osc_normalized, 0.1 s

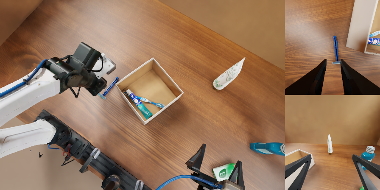R 241 -219 221, 99 14 2, 14 -99 -4, 100. L 244 245 83, 30 -5 -95, -16 -99 0, 37. Camera 146 -22 758, 22 15 -96, 56 -83 0

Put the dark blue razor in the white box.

[0.000, 0.000, 0.000, 0.000, 0.000, 0.000, -0.99, 0.001, -0.020, -0.093, -0.004, 0.012, 0.038, 0.18]
